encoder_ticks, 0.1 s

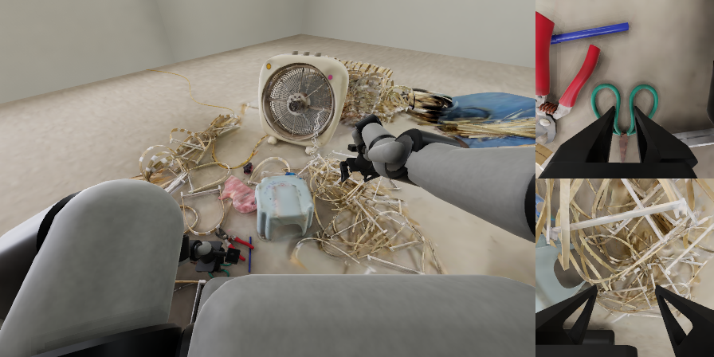R joints -49 -5 28 -29 -48 68 -38, 592 -285 187, 8 0 -100, 3 -100 0, 89. L joints -7 65 -50 -103 -22 11 -44, 318 238 13, -4 -23 -97, -99 13 2, 30. Torso joints 11. Base. Camera 65 60 733, 70 0 -72, 0 -100 0
1486,1989,2363,1719,1500,2823,1612,89,1965,2784,1482,871,1794,2177,1552,30,11,0,0,2048

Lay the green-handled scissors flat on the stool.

1486,1989,2363,1719,1500,2823,1612,89,1965,2782,1482,872,1794,2177,1552,20,11,0,0,2048
